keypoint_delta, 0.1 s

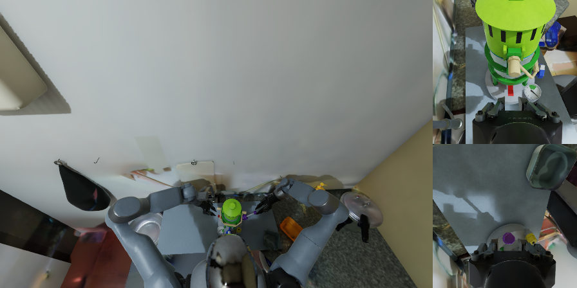R 275 1150 470, -64 74 -23, -5 -33 -94, 40. L -14 1124 444, 53 85 -8, -14 0 -99, 28. Camera 1313, 0 72 70, 100 1 0

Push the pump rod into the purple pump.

R495505497500502503500498495 L500500500499500495500501504
